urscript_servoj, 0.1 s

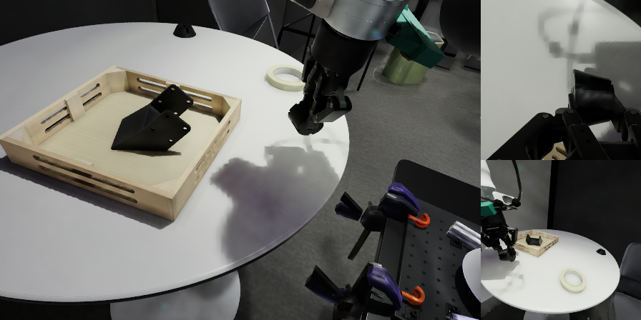R joints 0 -21 2 -157 -15 143 -24, 411 -11 92, 14 -18 -97, -59 77 -23, 36. Camera 339 423 366, 29 -67 -68, -88 -47 9
servoj([0.0082, -0.3745, 0.0337, -2.7441, -0.2626, 2.4947, -0.4150])
rq_move(150)

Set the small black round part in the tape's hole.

servoj([-0.0690, -0.2351, -0.0688, -2.6389, -0.3118, 2.5662, -0.5616])
rq_move(255)
